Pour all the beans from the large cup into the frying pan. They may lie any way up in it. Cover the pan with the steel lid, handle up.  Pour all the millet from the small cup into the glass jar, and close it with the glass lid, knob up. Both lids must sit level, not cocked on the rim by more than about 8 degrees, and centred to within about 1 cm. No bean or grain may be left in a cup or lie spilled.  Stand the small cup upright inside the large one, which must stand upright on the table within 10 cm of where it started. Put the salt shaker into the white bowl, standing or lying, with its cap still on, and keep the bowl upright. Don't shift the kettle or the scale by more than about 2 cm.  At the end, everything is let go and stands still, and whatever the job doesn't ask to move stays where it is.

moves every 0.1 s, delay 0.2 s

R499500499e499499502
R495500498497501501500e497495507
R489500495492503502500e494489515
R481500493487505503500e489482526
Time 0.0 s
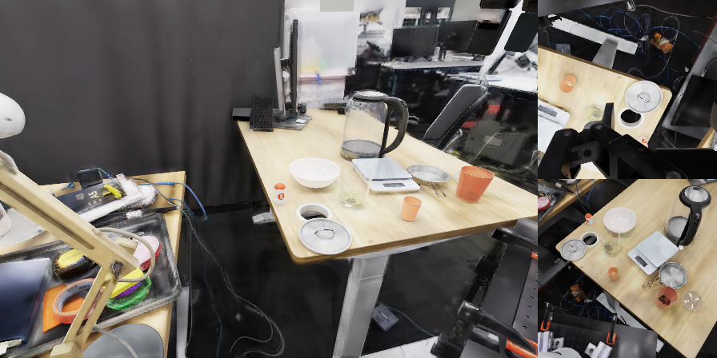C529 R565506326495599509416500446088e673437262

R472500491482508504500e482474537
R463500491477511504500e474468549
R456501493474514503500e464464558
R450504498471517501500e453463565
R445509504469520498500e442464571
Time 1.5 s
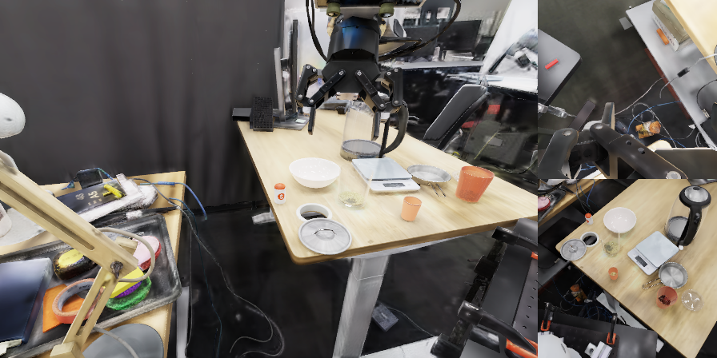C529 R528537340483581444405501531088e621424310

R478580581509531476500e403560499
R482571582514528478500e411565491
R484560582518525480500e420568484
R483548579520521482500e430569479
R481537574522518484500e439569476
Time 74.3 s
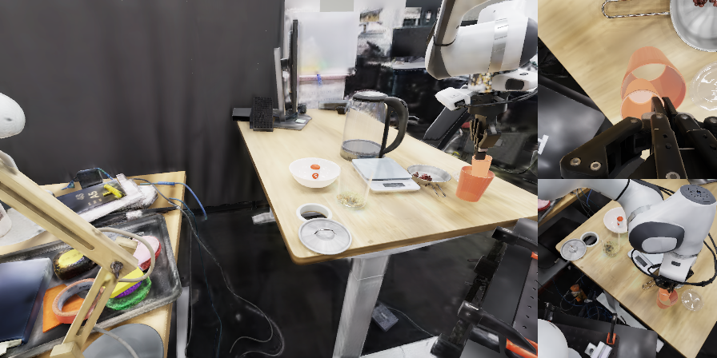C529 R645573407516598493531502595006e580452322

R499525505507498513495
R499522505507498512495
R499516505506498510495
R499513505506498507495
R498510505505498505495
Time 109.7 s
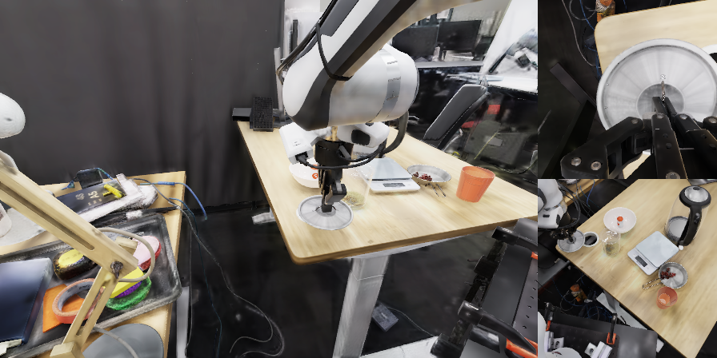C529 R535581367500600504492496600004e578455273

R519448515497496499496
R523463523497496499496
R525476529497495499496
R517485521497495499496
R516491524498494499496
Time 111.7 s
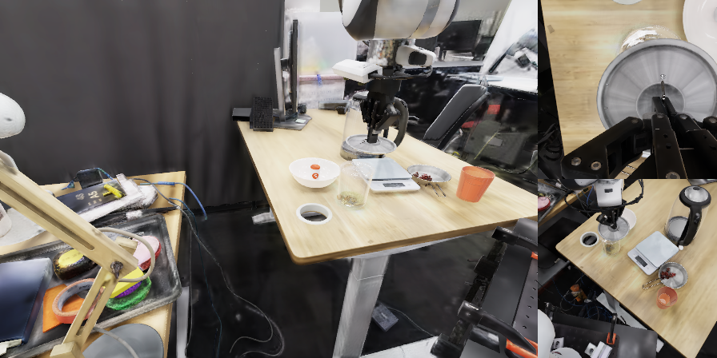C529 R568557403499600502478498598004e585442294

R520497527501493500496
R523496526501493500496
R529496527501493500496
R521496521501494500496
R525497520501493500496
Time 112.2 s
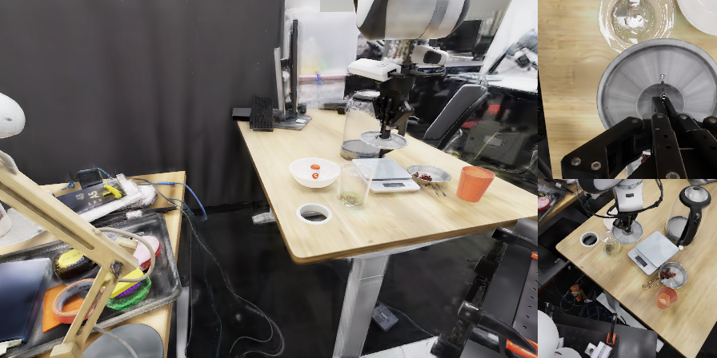C529 R580557412499600503473497596004e586441302

R528498519501493500496
R535498520501492500496
R527499516500494500496
R529498517500494500496
R530498518501493500496
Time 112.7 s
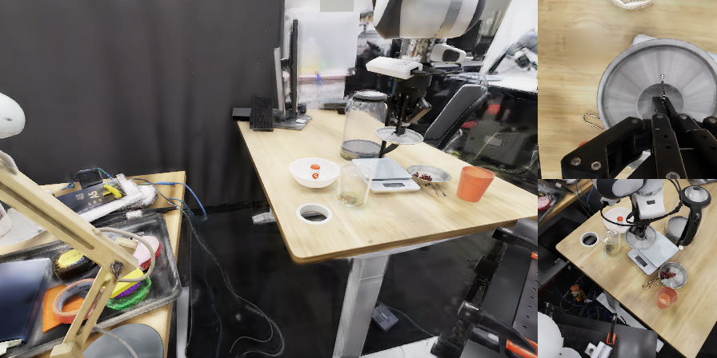C529 R593557418499600504469496595004e588440308

R536499520501492500496
R527499516501494500496
R528503517501494500496
R529506519501493500496
R535510522501492499496
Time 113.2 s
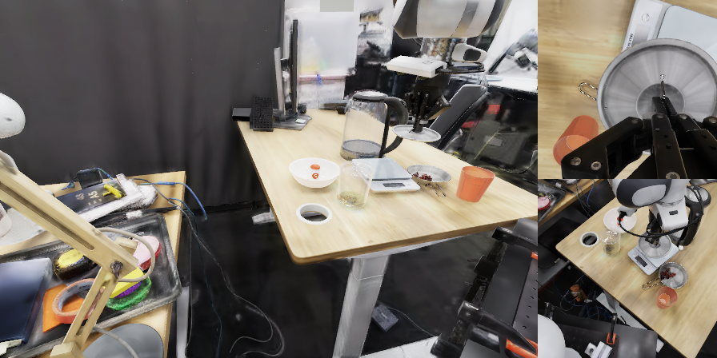C529 R605557422499600504466496594004e590439313

R526507519501494499496e503505524
R524512521501494500496
R521517524501493500496
R523524528502493500496
R517519525502494500496
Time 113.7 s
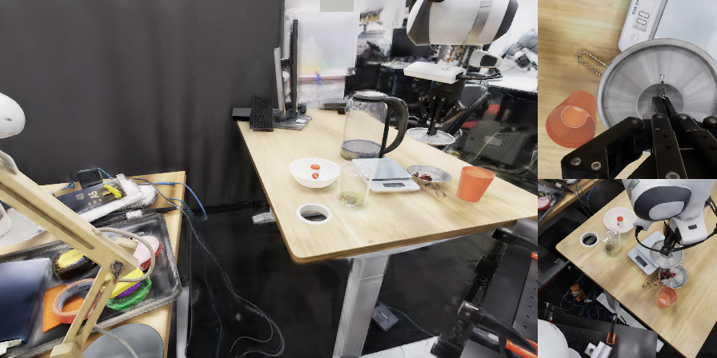C529 R619561426499600504462496592004e593439322

R518525526502495500496
R516531527501494499496
R517537527501494498496
R516534524501495497496
R515533523501495497496
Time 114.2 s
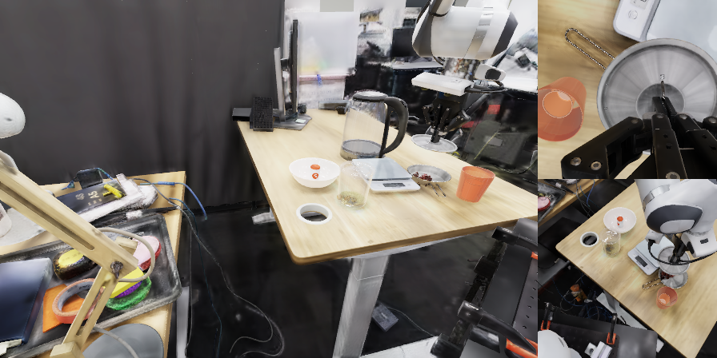C529 R626569430496600505458494590004e596442331

R513531521501495497496
R511529521501495497496
R510526519500496497496
R509524518500496498496
R507521517500496498496
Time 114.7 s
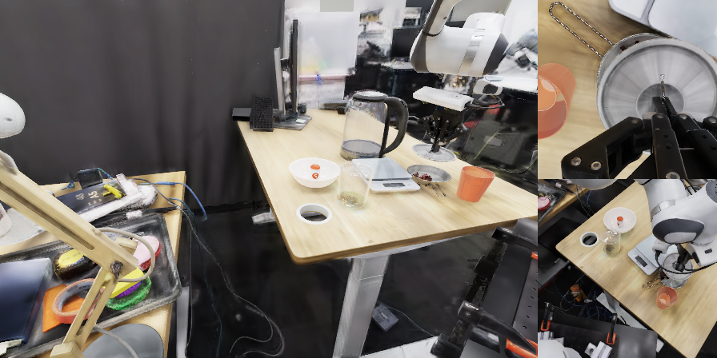C529 R631578434497600506455494589004e595447339

R507520515500497498496
R506519515500497498496
R506519514501497499496
R506520514501497499496
R506518512500497499496
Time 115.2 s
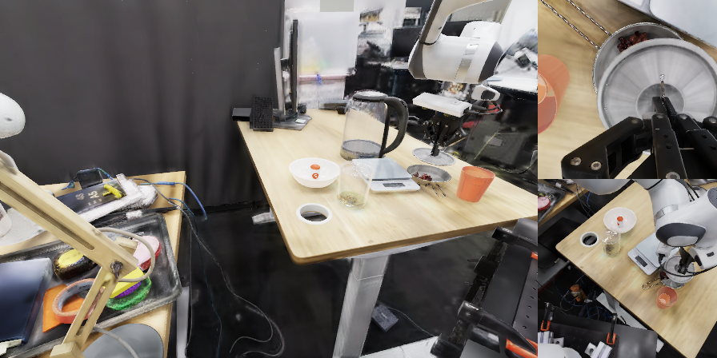C529 R633581436498600505454494589004e595451343

R505515511500497499496
R503513511500497499496
R502512510
R501512510
R501512509
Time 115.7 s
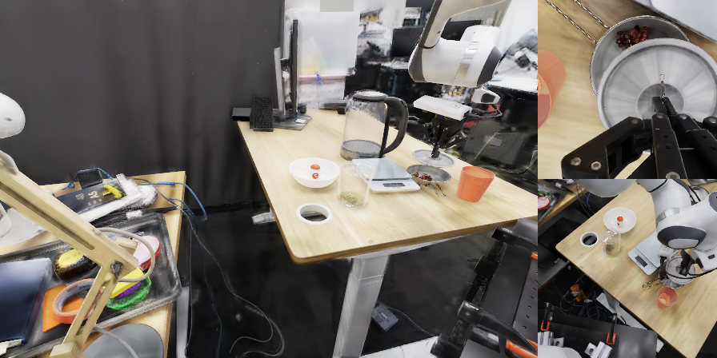C529 R634583437497600506453494588004e595452344

R502511508
R502508505
R502504503
hold
R498498500
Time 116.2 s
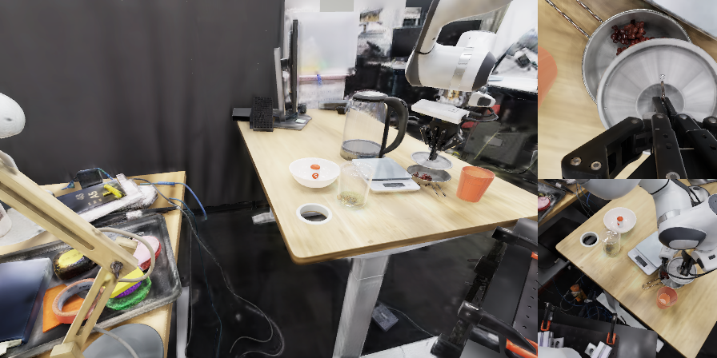C529 R634586439498600506451494587004e594455347

R498497499
R498497498
R498497497
R498498497
R498498497
R498497497
R499497498
R499497498
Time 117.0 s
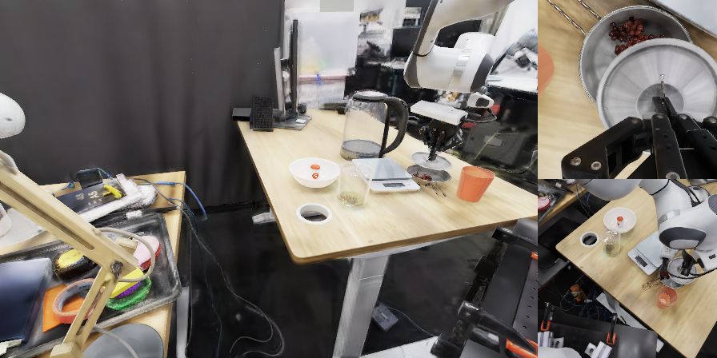C529 R634587440499600506451494587004e593456347

R500497498
R500498498
R500499498
R501500497
R501501497
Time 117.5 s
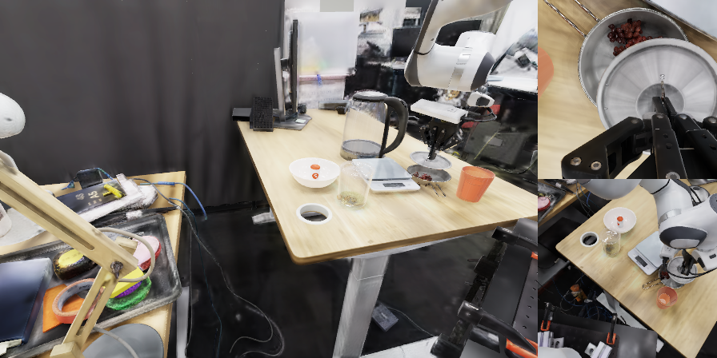C529 R634586440498600506451494587004e594456347

R501501497
hold
hold
hold
hold
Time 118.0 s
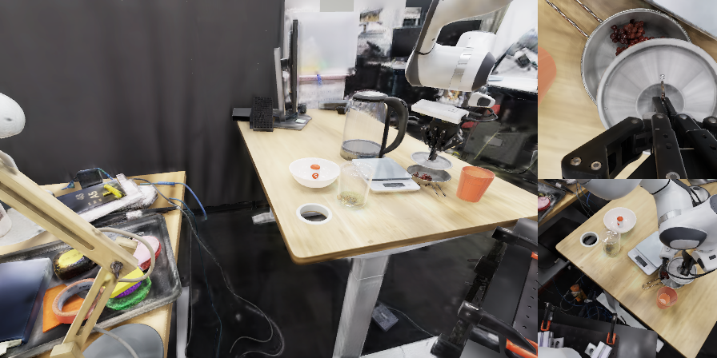C529 R634586439498600506452494587004e594455347

R496500491499500500496
R493500483
R493500483
R493502483498499500496
R495505486
R497505489498499499496
R499508493
R499509497499499498496
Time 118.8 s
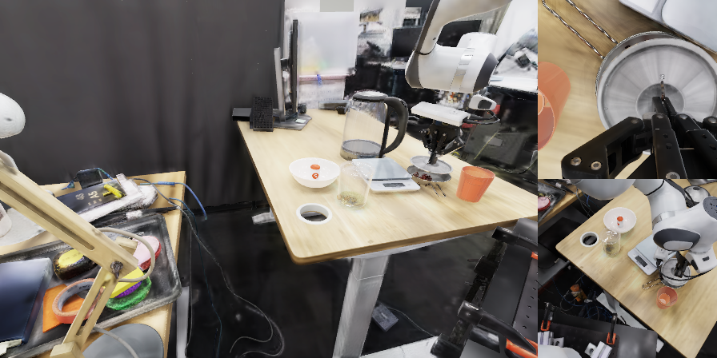C529 R631587434496600503451495587004e593453345

R500511500499499498496
R501511501499499497496
R502512502499499497496
R504514503499498496496
R505516504498498496496
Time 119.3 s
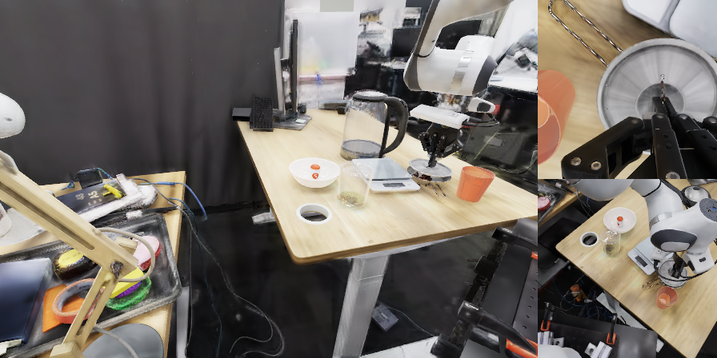C529 R630589432496600501450497587004e593454344

R506515505499499496496
R507513506499499496496
R506510508500499496496
R506509509500499497496
R505508509500499497496
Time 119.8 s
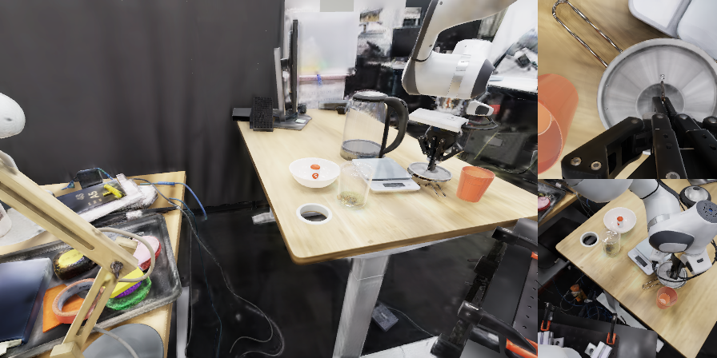C529 R630591430497600500449499586004e592455345

R505508509500499497496
R505507509
R504506507
R503504504
R502501502
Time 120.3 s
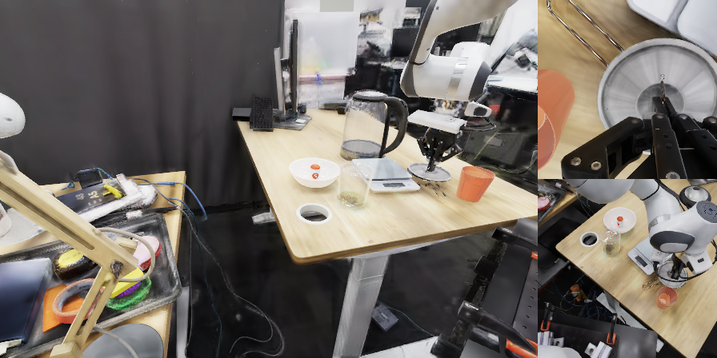C529 R631593432499600500448500586004e591457346

hold
R499498499
R499497499
R499497499
R499497499
R499497499
R499497499
R499498499
R499498499
R499498499
R499498499
R500498498
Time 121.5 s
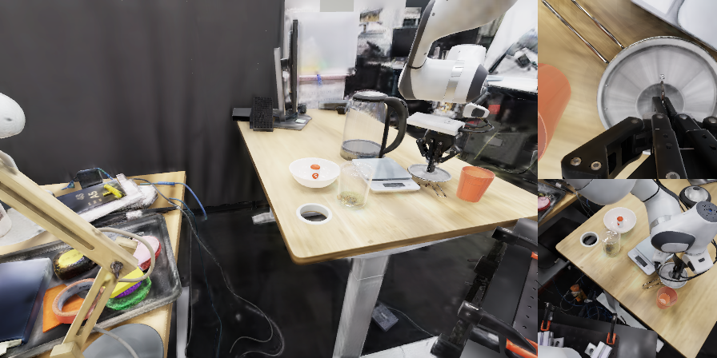C529 R631594433500600500448501585004e591458347

R500499498
R501500498
R501500497
R502500497
R501500498
R500500499500500500536
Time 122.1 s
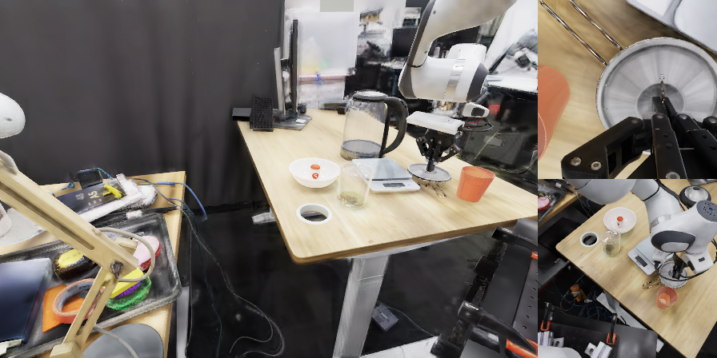C529 R631593433500600500448500586004e591458347

R500500500500500500536
R500490500500500500534
R500481500500500500525
R499469499500500500515
R497461498500500501506
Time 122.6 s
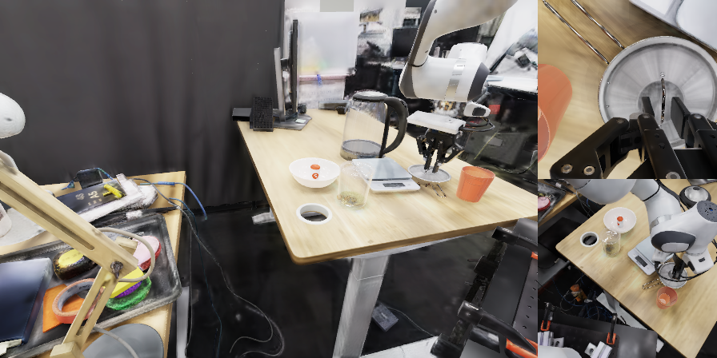C529 R631593433500600500448500586024e591458347

R494453495
R493447493
R492461492498501502500
R492477492498501502500
R492492492497501502500
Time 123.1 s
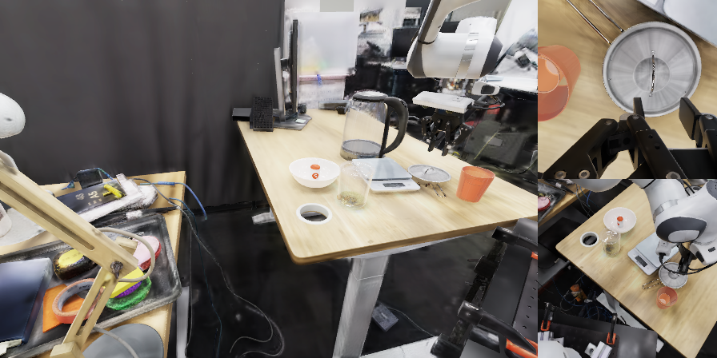C529 R633577434502600502448499586040e593450340

R494499493497500501500
R495500496
R495500497
R496499499
R498499500
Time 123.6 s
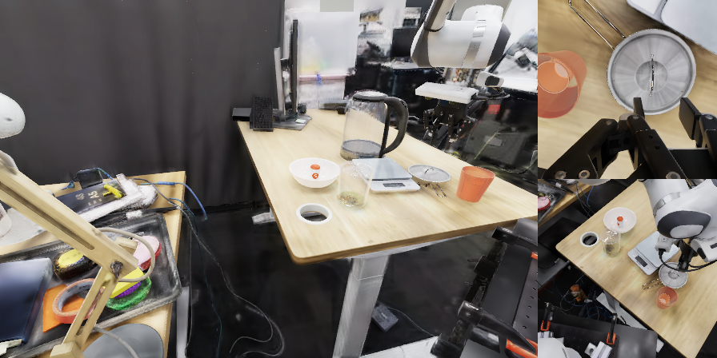C529 R632573433500600501449499586040e595446337

hold
R501500502
R502500503
R502501503
R502501503
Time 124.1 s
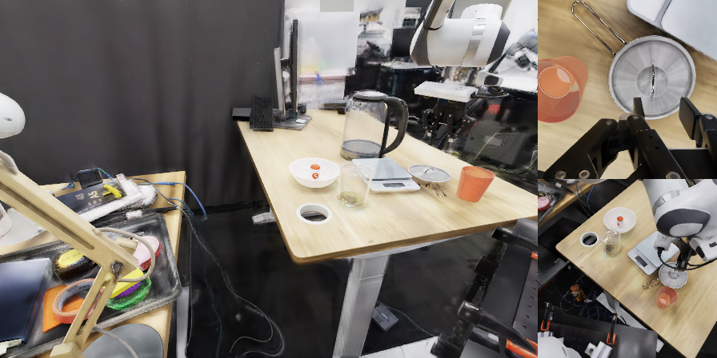C529 R631573432499600500449500586040e594446337

R501501503
R501501503
R500501502
hold
hold
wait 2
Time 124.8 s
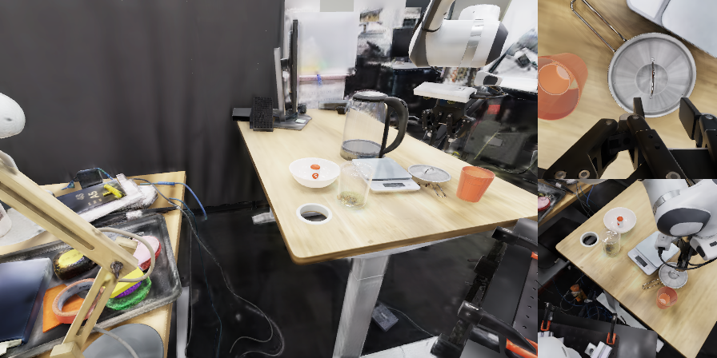C529 R631573432501600500448501586040e594447337

hold
hold
hold
hold
hold
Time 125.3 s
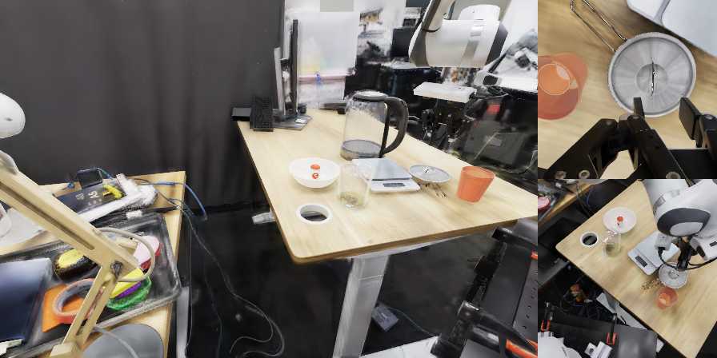C529 R631573432501600500448501586040e593447337

hold
hold
hold
hold
hold
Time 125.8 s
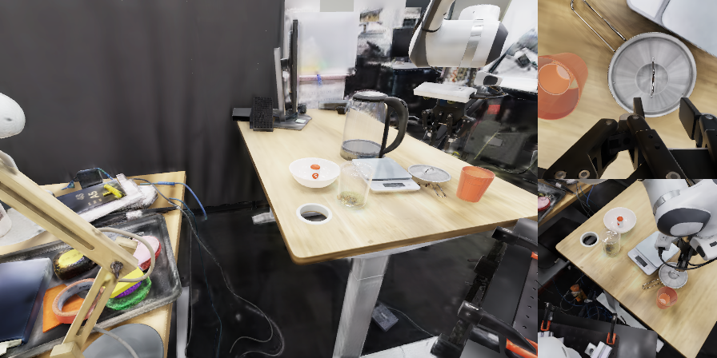C529 R631573432501600499449501586040e593447337

hold
hold
hold
hold
hold
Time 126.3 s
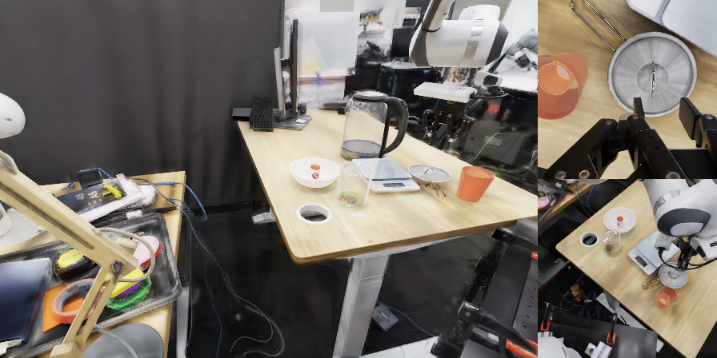C529 R631573432501600499449501586040e594447337

done
